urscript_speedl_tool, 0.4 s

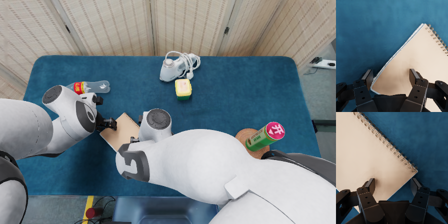R -98 826 197, -22 98 0, 98 22 0, 62. L -273 824 276, 22 98 0, 98 -22 1, 62. Camera 850, 0 92 40, 100 0 0

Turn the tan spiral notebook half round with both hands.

speedl(in_tool([0.022, 0.091, -0.021, 0.00, -0.01, 0.00]), a=5) # right
rq_move(68) # right
speedl(in_tool([-0.090, 0.076, 0.018, 0.00, 0.00, 0.00]), a=5) # left
rq_move(67) # left
